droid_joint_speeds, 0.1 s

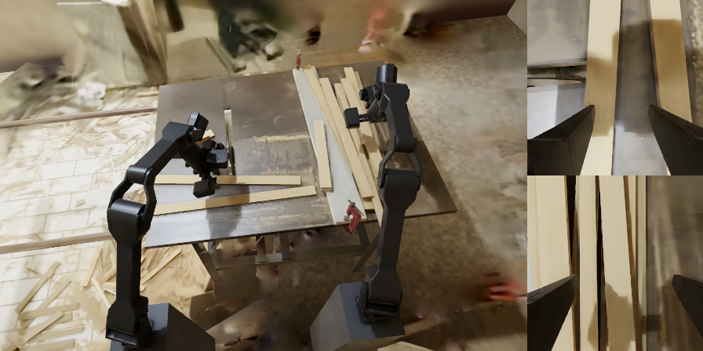R joints -13 137 129 -56 1 -13, 554 -431 92, 42 -12 -90, -3 -99 12, 86. L joints -20 131 110 -64 20 73, 416 87 42, -4 -35 -94, -100 6 2, 48. Camera -139 -27 900, 54 -3 -84, -10 -99 -2

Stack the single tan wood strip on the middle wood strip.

[0.00, 0.00, 0.00, 0.00, 0.00, 0.00, 0.00, 0.05, 0.12, 0.22, -0.17, 0.07, 0.09, 0.45]
